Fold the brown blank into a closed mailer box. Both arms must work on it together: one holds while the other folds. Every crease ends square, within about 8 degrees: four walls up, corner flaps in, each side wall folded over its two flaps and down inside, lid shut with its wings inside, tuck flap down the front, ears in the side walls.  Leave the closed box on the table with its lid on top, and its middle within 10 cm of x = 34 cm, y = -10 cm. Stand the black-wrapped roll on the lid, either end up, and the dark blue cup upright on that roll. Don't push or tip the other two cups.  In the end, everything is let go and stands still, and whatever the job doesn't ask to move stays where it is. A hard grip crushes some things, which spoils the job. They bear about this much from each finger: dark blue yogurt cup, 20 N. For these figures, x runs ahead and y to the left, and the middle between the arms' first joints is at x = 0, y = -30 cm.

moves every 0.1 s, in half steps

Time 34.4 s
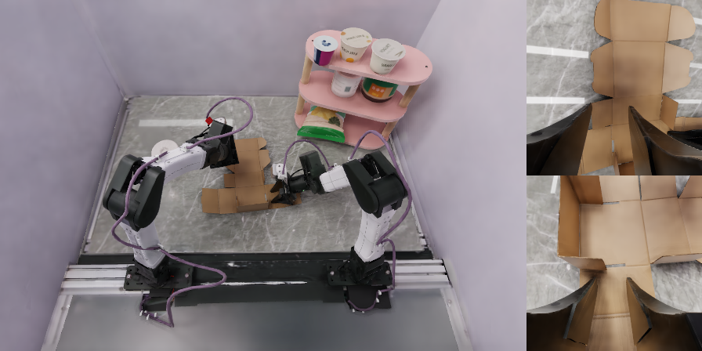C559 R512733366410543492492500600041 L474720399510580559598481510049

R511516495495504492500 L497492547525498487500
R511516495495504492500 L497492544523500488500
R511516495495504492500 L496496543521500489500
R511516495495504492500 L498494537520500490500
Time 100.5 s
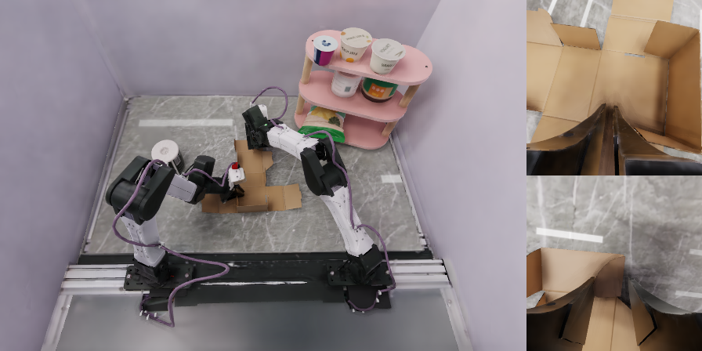C559 R500733425488577562598500518047 L491733369586547522523504403012

R520478501504502495500 L491516494493496507500
R520478501504502495500 L491516494493496507500
R515478502504502495500 L491516494493496507500
R509478504 L491516494495496508500
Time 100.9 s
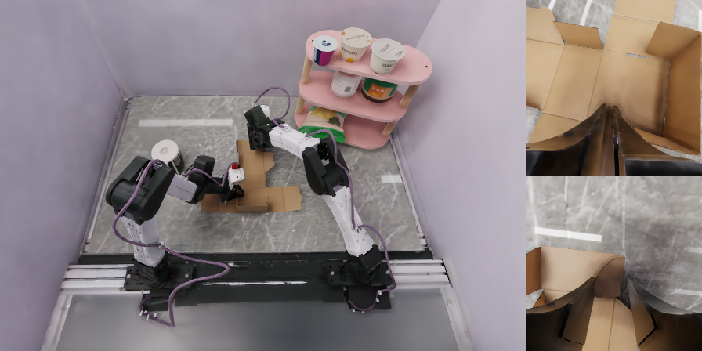C559 R502733424490578562599499517047 L491733369586547521522504403012

R502478506 L491516496495494508500
R497480507 L491516496495494508500
R495480508506500501500 L491516496495494508500
R493482507 L491516496495494508500
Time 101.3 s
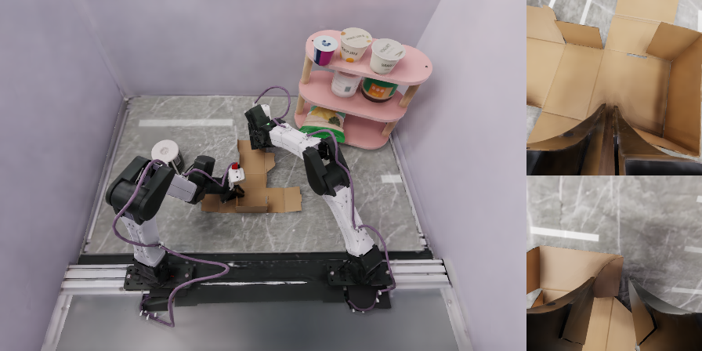C559 R504733424492578562599497516047 L491733368586547521522504403012

R491486508 L491516496495494508500
R486488504503498505500 L491516496495494508500
R477488501503496508500 L491516496495494508500
R470490498503494508500 L491516496495494508500
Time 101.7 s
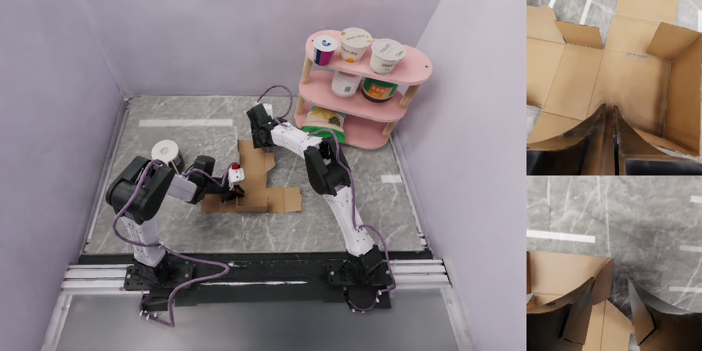C559 R506732425495577563599495514047 L491733368586547521522504403012

R474490500503496508500 L491516496495494508500
R477490501503496508500 L491516496495494508500
R480492499505500511500 L491516496495494508500
R486496497508504512500 L491516496495496508500
R494502494509508513500 L491516496495496508500
R502512492508512512500 L491516496495494508500
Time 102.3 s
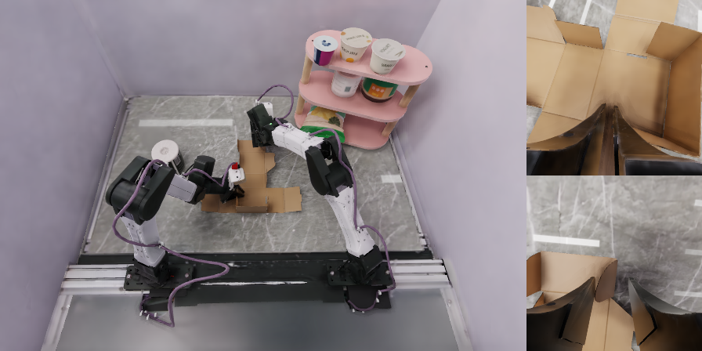C559 R505730425492575566599499514047 L491733368586547521522504403012

R506520491508514512500 L491516496495494508500
R508522495508516512500 L491516496495494508500
R511518495509516511500 L491516496495494508500
R510512501511516510500 L491516496495494508500
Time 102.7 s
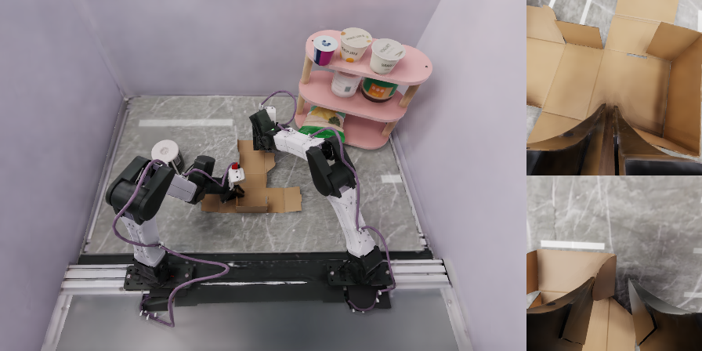C559 R505733423491573568600503509047 L491733368586547521522504403012

R509508504509514506500 L491516496495494508500
R508504505507510503500 L491516496495494508500
R507506503504508502500 L491516496495494508500
R509508499502506499500 L491516496495494508500
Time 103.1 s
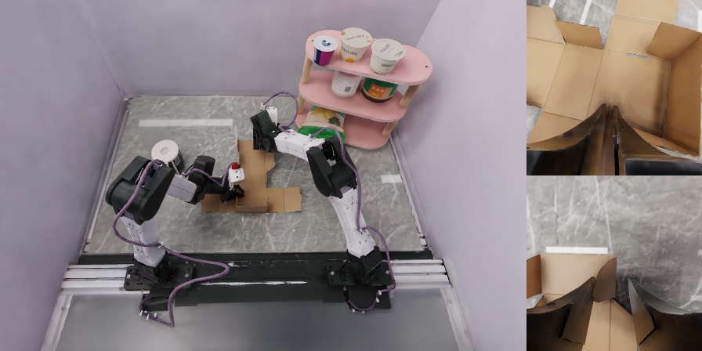C559 R505732424491570570600506507047 L491733368586547521522504403012

R509510499500506500500 L491516496495494508500
R510512496499506498500 L491516496495494508500
R510512496499506498500 L491516496495494508500
R508512497 L491516496495496508500
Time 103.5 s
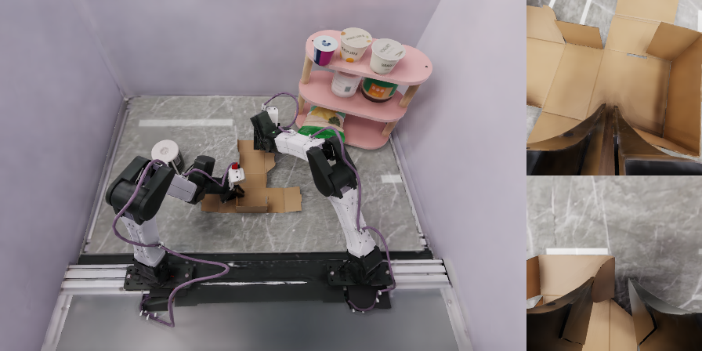C559 R506733424492570571600506505047 L491733368586547521522504403012

R506508498 L491516496495496508500
R502506499 L491516496495494508500
R500504500 L491516496495494508500
R500506500 L491516496495494508500
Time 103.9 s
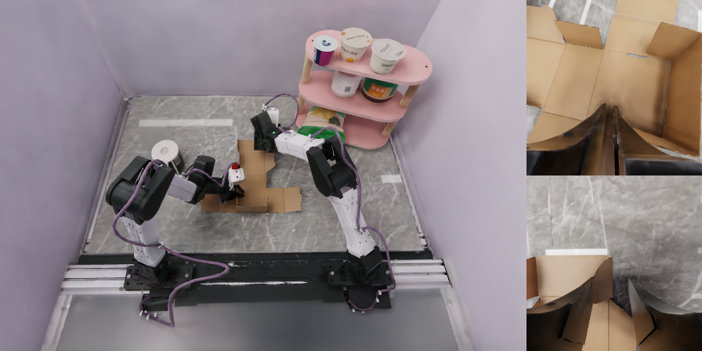C559 R506733424493570571600506504047 L491733368586547521522504403012

R500504500 L491516496495494508500
R500504500 L491516496495494508500
R500504500 L491516496495494508500
R500504500 L491516496495494508500
R500504500 L491516496495494508500
R500504500 L491516496495494508500
R500504500 L491516496495494508500
R500504500499500498483 L491516496495494508500
R500504500499500498483 L491516496495494508500
R500504500499500498488 L491516496495494508500
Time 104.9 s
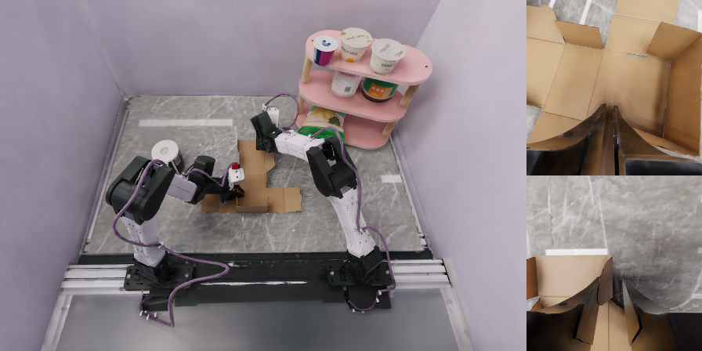C559 R506733424493570571600506504031 L491733368586547521522504403012

L491516496495496508500
L491516496495496508500
L491516496495494508500
R500504500500500500483 L491516496495494508500
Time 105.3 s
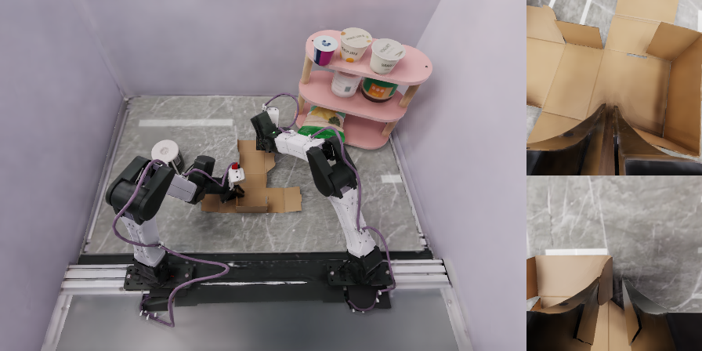C559 R506733424493570571600506504029 L491733368586547521522504403012

R500504500500500500483 L491516496495494508500
R500504500500500500488 L491516496495494508500
L491516496495494508500
L491516496495494508500
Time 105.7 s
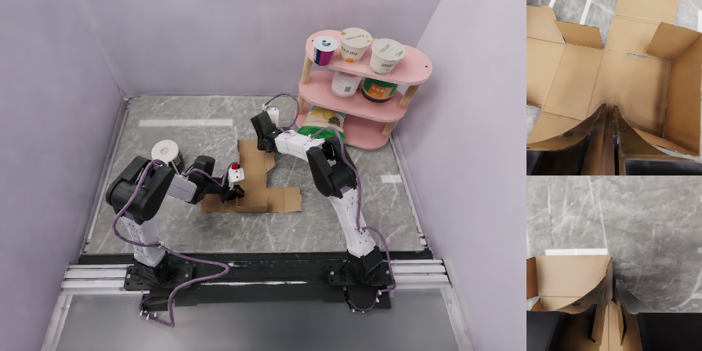C559 R506733424493570571600506504014 L491733368586547521522504403012

L491516496495494508500
R500504500500500500486 L491516496495494508500
R500504500500500500486 L491516496495494508500
R500504500500500500492 L491516496495494508500
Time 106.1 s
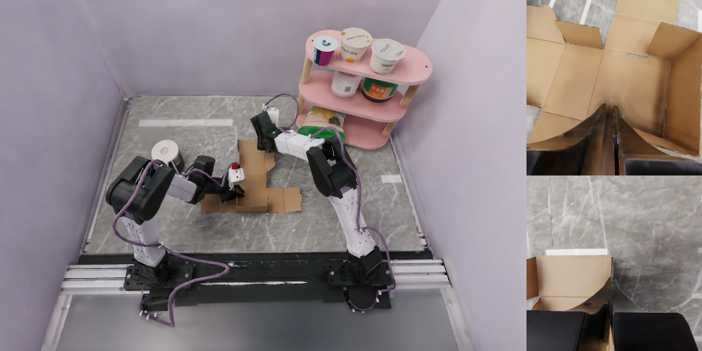C559 R506733424493570571600506503000 L491733368586547521522504403012

L491516496495494508500
L491516496495494508500
L491516496495494508500
L491516496495494508500
L491516496495496508500
L491516496495496508500
L491516496495496508500
L491516496495494508500
L491516496495494508500
R500502500500498500514 L491516496495494508500
R500502500500498500514 L491516496495494508500
R500502500500498500512 L491516496495494508500
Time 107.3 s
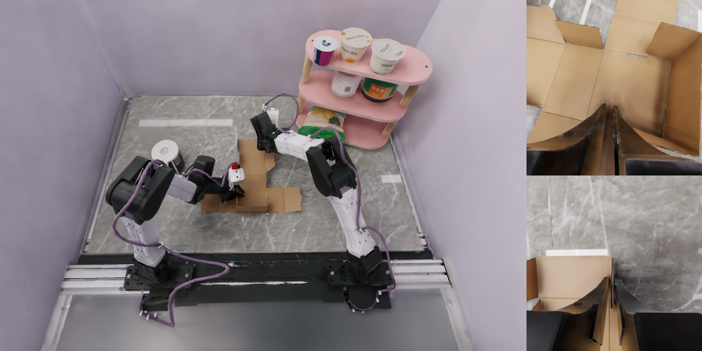C559 R506733424493570571600506504013 L491733368586547521522504403012

L491516496495494508500
R502498496 L491516496495494508500
R502498496 L491516496495494508500
R502498496 L491516496495494508500
R502498496497500499515 L491516496495494508500
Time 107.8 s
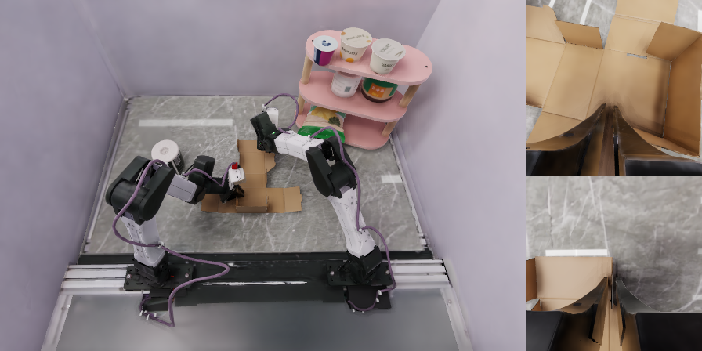C559 R506733424493570571600506504015 L491733368586547521522504403012

R502498496497500499515 L491516496495494508500
R501498494498500501511 L491516496495494508500
R500498496 L491516496495494508500
R500498496 L491516496495494508500
R500498496 L491516496495494508500
R501498497 L491516496495496508500
R501498497 L491516496495496508500
R501498497 L491516496495494508500
R500498496 L491516496495494508500
R500498496 L491516496495494508500
R500498496 L491516496495494508500
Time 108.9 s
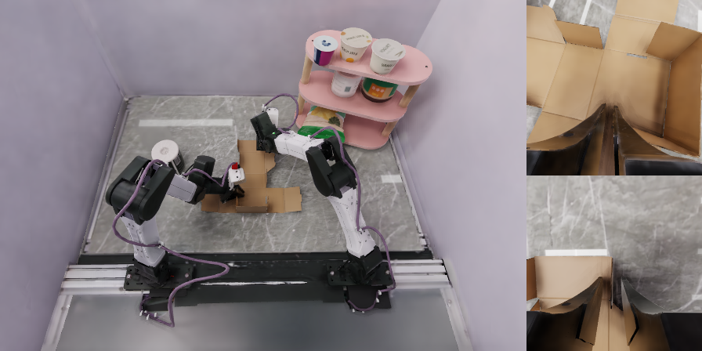C559 R506734424493570571600506504028 L491733368586547521522504403012

L491516496495494508500
L491516496495494508500
L491516496495494508500
L491516496495494508500
L491516496495494508500
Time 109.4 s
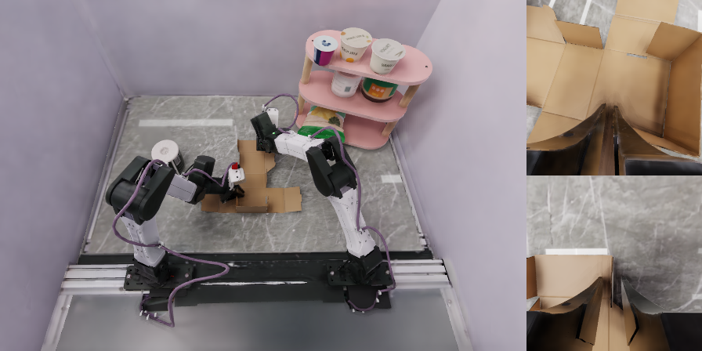C559 R506734424493570571600506504028 L491733368586547521522504403012

L491516496495494508500
L491516496495494508500
L491516496495494508500
L491516496495494508500
R501498502502500499517 L491516496495496508500
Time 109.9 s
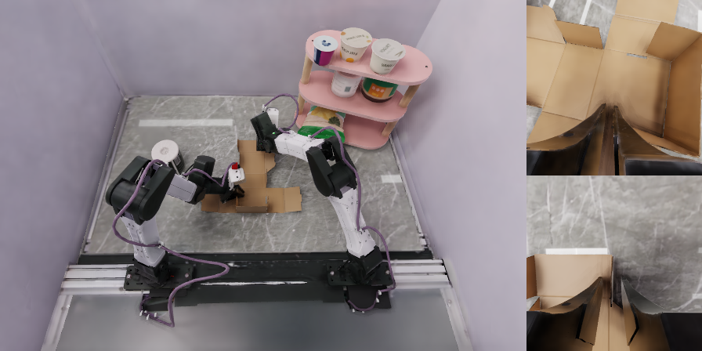C559 R506734424493571571600506504030 L491733368586547521522504403012

R501498502502500499517 L491516496495496508500
R499486503502500499520 L491516496495494508500
R498474504502500499509 L491516496495494508500
R498452504502500499506 L491516496495494508500
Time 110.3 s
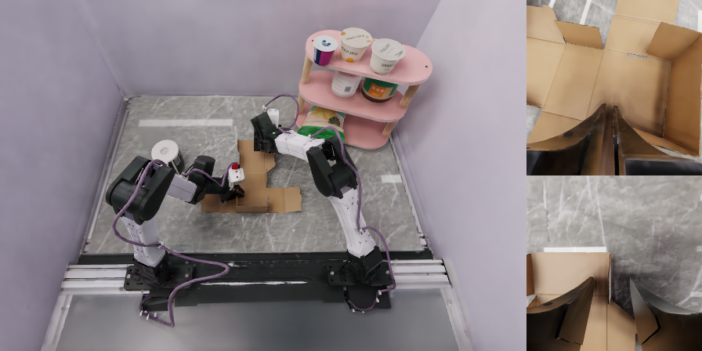C559 R507734423494572569600505504051 L491733368586547521522504403012

R494430506 L491516496495494508500
R490418511 L491516496495494508500
R486406519509500506500 L491516496495494508500
R487418513512500511500 L491516496495494508500
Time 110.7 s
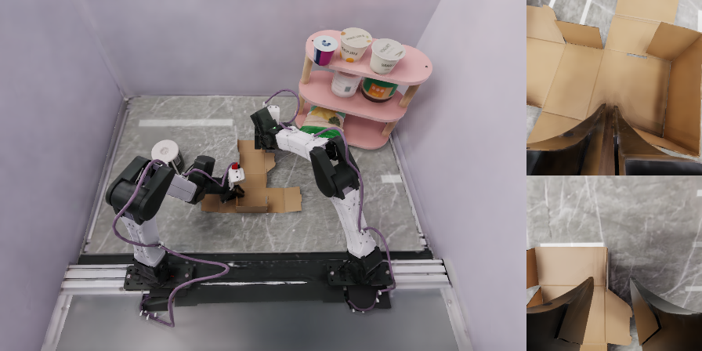C559 R508728421495574567600503504051 L491733368586547521522504403012

R490436504511500514500 L491516496495494508500
R498450475509500525507 L491516496495494508500
R506464454506500532507 L491516496495494508500
R502468458509500532505 L491516496495494508500
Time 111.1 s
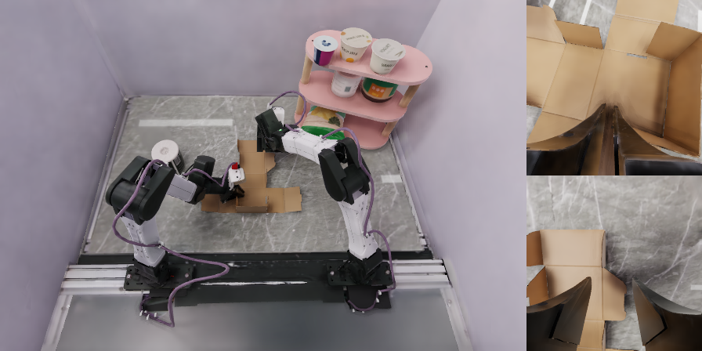C559 R511725413491575565600508504058 L491733368586547521522504403012

R493458474514502536506 L491516496495494508500
R486454493516502537506 L491516496495494508500
R488460493515502535500 L491516496495494508500
R489464498515502531500 L491516496495496508500
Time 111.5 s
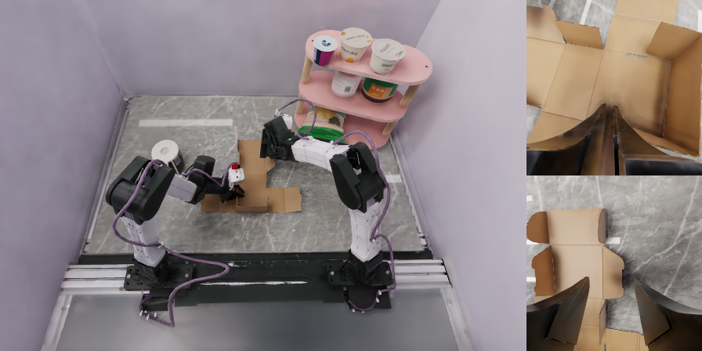C559 R512722405482573566598520504063 L491733368586547521522504403012

R488464503514502526500 L491516496495496508500
R485466510514502522500 L491516496495494508500
R486474516513502520500 L491516496495494508500
R487482518512502519500 L491516496495494508500
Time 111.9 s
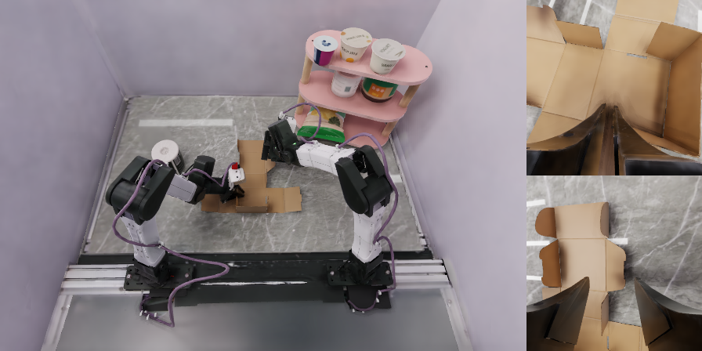C559 R512721403478571567596527504063 L491733368586547521522504403012

R491488515511502517500 L491516496495494508500
R491492515511502514500 L491516496495494508500
R489486516511502514500 L491516496495494508500
R488478522513502513500 L491516496495494508500
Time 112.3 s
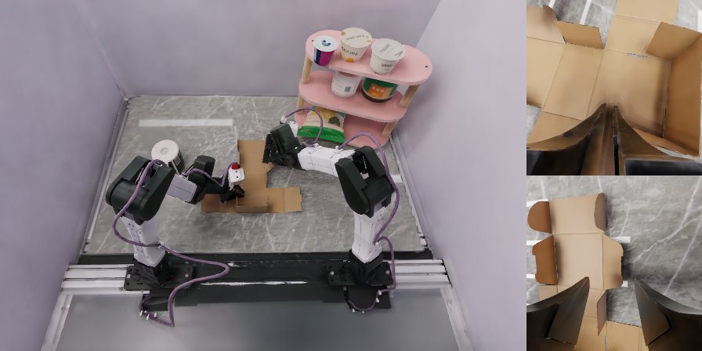C559 R513724401476571566596529503063 L491733368586547521522504403012

R486472526515502512500 L491516496495494508500
R487470527515502512500 L491516496495494508500
R488472526514502510500 L491516496495494508500
R489474524513502509500 L491516496495494508500
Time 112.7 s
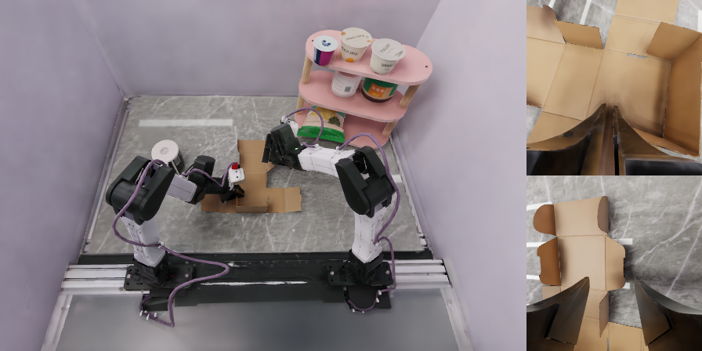C559 R512723402475569568595531503063 L491733368586547521522504403012

R491478523510500508500 L491516496495494508500
R494484516508500505500 L491516496495494508500
R496488512 L491516496495496508500
R497492507 L491516496495496508500
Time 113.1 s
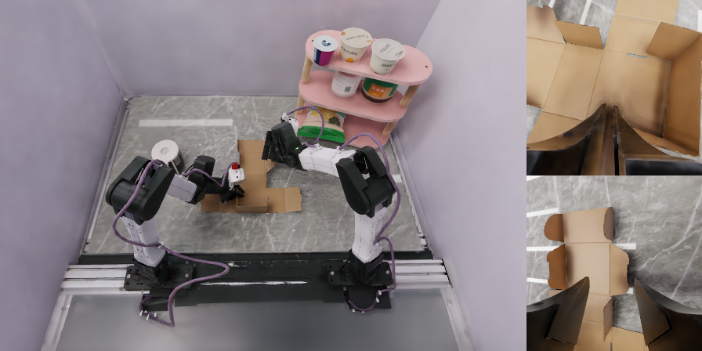C559 R512721404474566570594533504063 L491733368586547521522504403012

R497496502 L491516496495494508500
R498496501 L491516496495494508500
L491516496495494508500
L491516496495494508500
L491516496495494508500
R498496501 L491516496495494508500
L491516496495494508500
L491516496495494508500
L491516496495494508500
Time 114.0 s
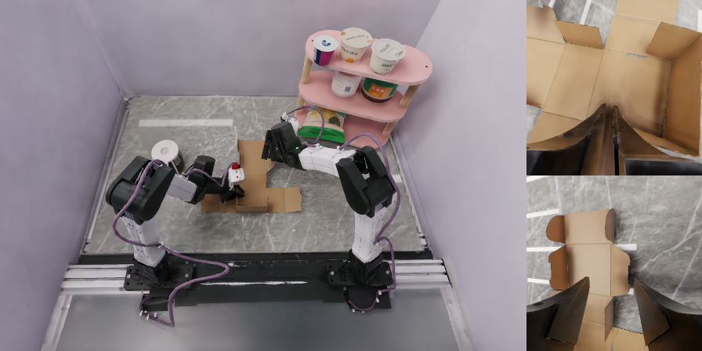C559 R511721404473566570594534504063 L491733368586547521522504403012

L491516496495494508500
L491516496495494508500
L491516496495494508500
L491516496495496508500
R500518500 L491516496495496508500
R498532501 L491516496495494508500
R498546501 L491516496495494508500
R497560502 L491516496495494508500
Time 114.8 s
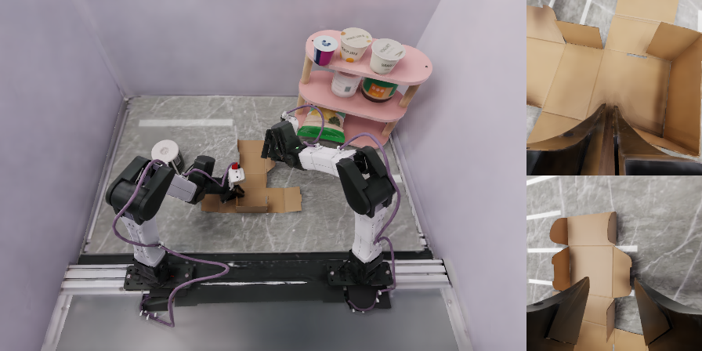C559 R511720405472564572594535505063 L491733368586547521522504403012

R499578498 L491516496495494508500
R501596494493500497500 L491516496495494508500
R505588490492500495500 L491516496495494508500
R506572487492500495500 L491516496495494508500
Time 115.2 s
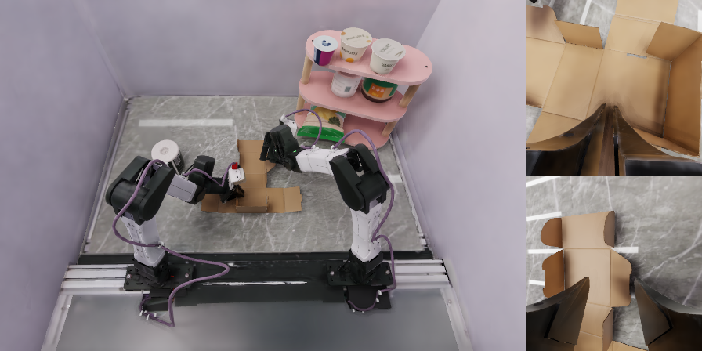C559 R510725406472564572594535505063 L491733368586547521522504403012

R505552490495500496500 L491516496495494508500
R505544490 L491516496495494508500
R501548487495500496486 L491516496495494508500
R495552484492500495486 L491516496495494508500
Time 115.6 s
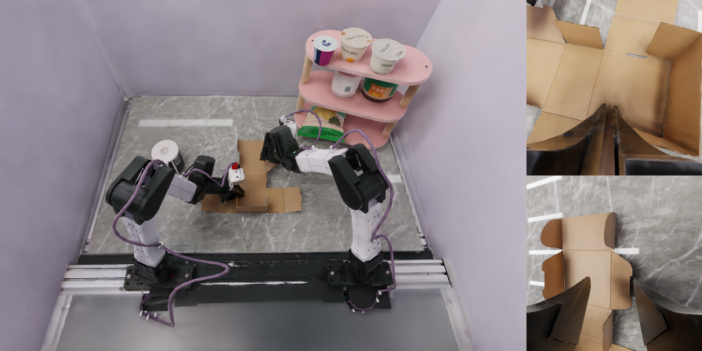C559 R510727407472563572593535505055 L491733368586547521522504403012

R490544485492500484481 L491516496495494508500
R486530485494500473490 L491516496495494508500
R481518489496502460481 L491516496495496508500
R479512492499502453487 L491516496495496508500
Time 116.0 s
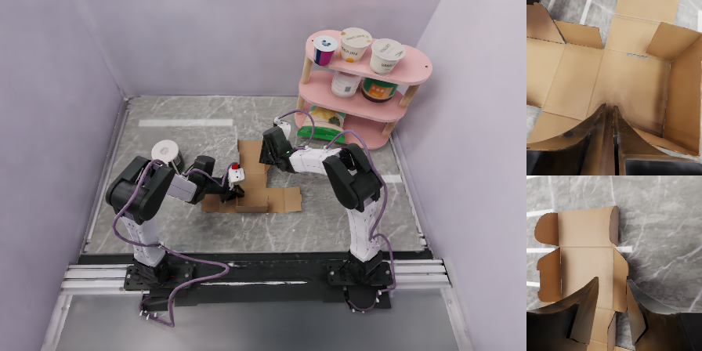C559 R506727406477565572596527506034 L491733368586547521522504403012

R492520491496502457491 L491516496495494508500
R509536485493504455491 L491516496495494508500
R519544481490504452492 L491516496495494508500
R520544480493504455493 L491516496495494508500
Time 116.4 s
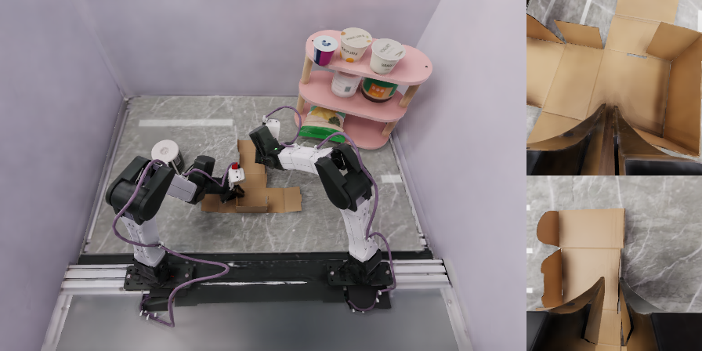C559 R503727406488568572599512505022 L491733368586547521522504403012

R517542478493502459500 L491516496495494508500
R518538476494502468500 L491516496495494508500
R516532485494502475500 L491516496495494508500
R516526492496504483500 L491516496495494508500
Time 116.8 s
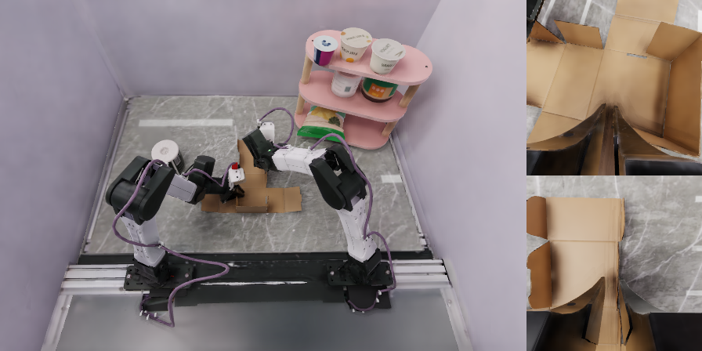C559 R503730404495570571600501505021 L491733368586547521522504403012

R513522494496502486500 L491516496495494508500
R510522494497502488500 L491516496495494508500
R509522492495502489500 L491516496495494508500
R507520493496502490500 L491516496495494508500
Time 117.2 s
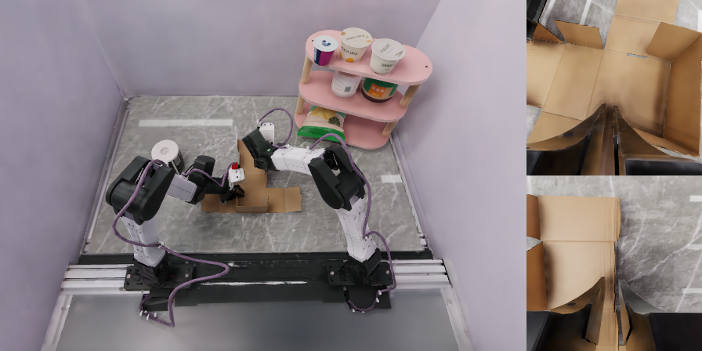C559 R505731404498571571600498504021 L491733368586547521522504403012

R505516492498500494500 L491516496495494508500
R502506496 L491516496495494508500
L491516496495496508500
L491516496495496508500
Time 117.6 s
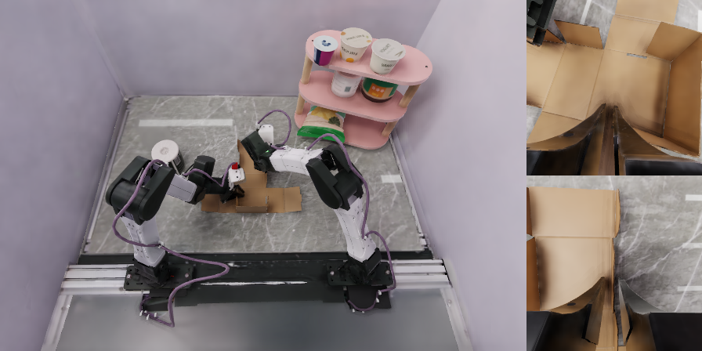C559 R505733403500571570600495504021 L491733368586547521522504403012

L491516496495494508500
L491516496495494508500
L491516496495494508500
L491516496495494508500
L491516496495494508500
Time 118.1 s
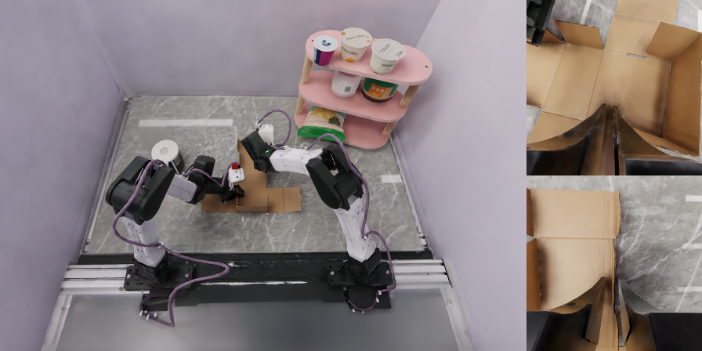C559 R505732403500571571600496504021 L491733368586547521522504403012

L491516496495494508500
L491516496495494508500
L491516496495494508500
L491516496495494508500
L491516496495494508500
